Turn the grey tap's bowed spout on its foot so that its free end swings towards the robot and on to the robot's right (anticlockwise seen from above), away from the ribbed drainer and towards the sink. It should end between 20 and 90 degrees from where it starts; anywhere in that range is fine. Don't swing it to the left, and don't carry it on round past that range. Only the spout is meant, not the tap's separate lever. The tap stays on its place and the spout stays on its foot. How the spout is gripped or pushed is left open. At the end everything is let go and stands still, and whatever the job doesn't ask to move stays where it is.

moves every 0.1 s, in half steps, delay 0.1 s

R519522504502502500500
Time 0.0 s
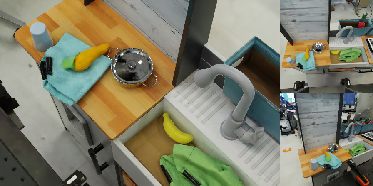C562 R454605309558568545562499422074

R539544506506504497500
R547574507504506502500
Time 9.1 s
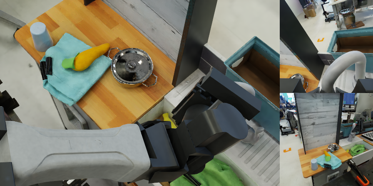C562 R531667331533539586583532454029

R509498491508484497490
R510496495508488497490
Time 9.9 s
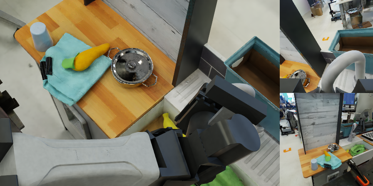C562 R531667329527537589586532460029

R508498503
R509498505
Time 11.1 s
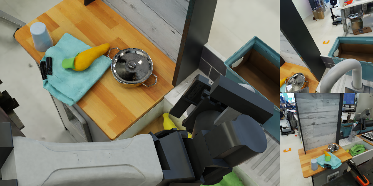C562 R534664329528534590588529462074

R485522492497502508500
R482520484497502508500
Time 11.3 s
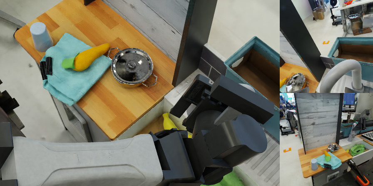C562 R534664329528534590587530462074

R478508462497502508500
R478486444
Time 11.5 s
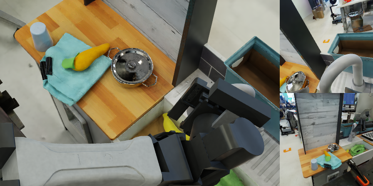C562 R531669328527536589586534461074

R483456435
R492426443503498488500
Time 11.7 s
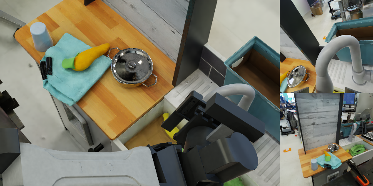C562 R529673321527539588582537458074

R496416458504494485500
R491424473504492485500
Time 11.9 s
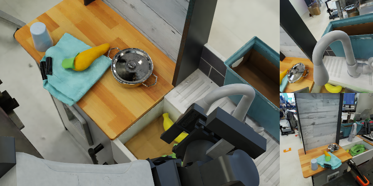C562 R530668316529538588583536457074

R487444487503490490500
R481460490503492494500
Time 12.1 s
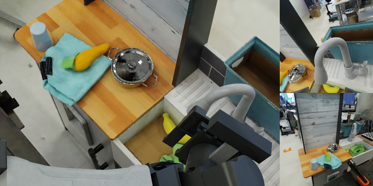C562 R530665315530537588584534457074

R481464488502492496500
R482460486502494496500
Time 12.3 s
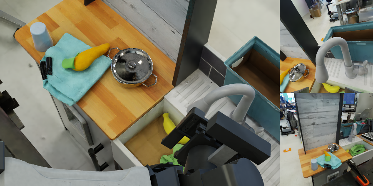C562 R529666314529538588584535458074

R488452483503494492500
R488448483503494492500
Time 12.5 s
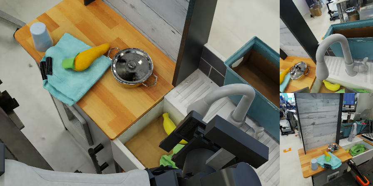C562 R528666312529538588584535458074

R488448485503494492500
R489452489503494492500
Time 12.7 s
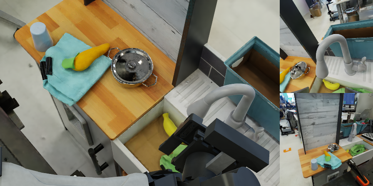C562 R528665311529537588584534458074

R487458495503494494500
R488460499501494494500
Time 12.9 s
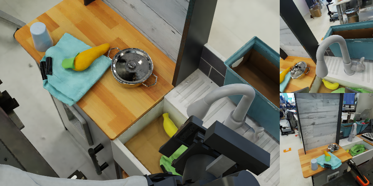C562 R528664310529537588584534458074

R488462501501494494500
R488462503501494494500
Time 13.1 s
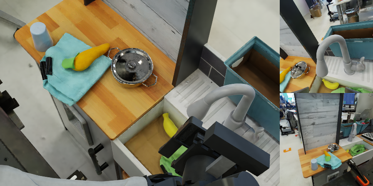C562 R528665310529537588584534458074

R490460503502494496500
R494464503503496494500
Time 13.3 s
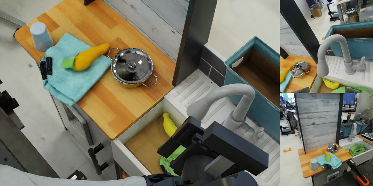C562 R527664310528537588584534459074

R498474502503496494500
R498490502
